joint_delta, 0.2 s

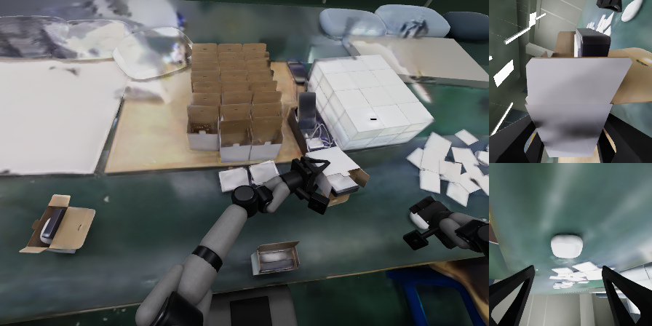R joints -67 71 -103 -85 -34 13 -34, 343 -517 85, 23 -47 -85, 90 44 0, 88. L joints -23 10 -42 -75 -46 -36 -4, 489 -162 187, 29 -96 -4, -36 -7 -93, 51. Camera 246 141 694, 48 -14 -87, -11 -99 10

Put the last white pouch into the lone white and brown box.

R510499503507504507503502 L500500500500500500500497
